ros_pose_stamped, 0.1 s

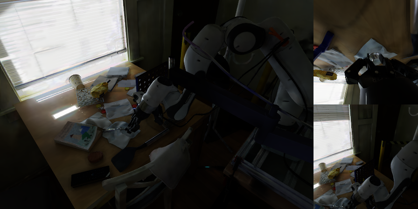R 565 455 36, 36 37 -86, -71 71 1, 42. Camera -19 880 784, 52 -57 -63, -73 -68 1
pose: {position: {x: 0.5647, y: 0.4553, z: 0.0360}, orientation: {x: -0.366, y: 0.891, z: 0.109, w: 0.246}}
gripper: {position: 0.0420}

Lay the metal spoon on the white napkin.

pose: {position: {x: 0.5573, y: 0.4500, z: 0.0372}, orientation: {x: -0.375, y: 0.886, z: 0.108, w: 0.252}}
gripper: {position: 0.0016}
